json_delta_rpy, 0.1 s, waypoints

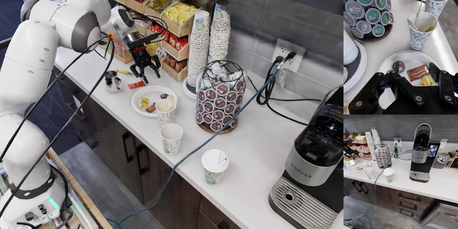R 600 153 141, -1 -72 -69, -99 9 -7, 62. Camera 13 -649 863, 48 55 -69, 75 -66 0

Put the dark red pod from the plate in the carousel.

{"arm": {"position": {"x": 24.2, "y": 15.1, "z": -33.0}, "rotation": {"roll": -3.7, "pitch": 4.7, "yaw": 5.0}, "grip": 0.71}}
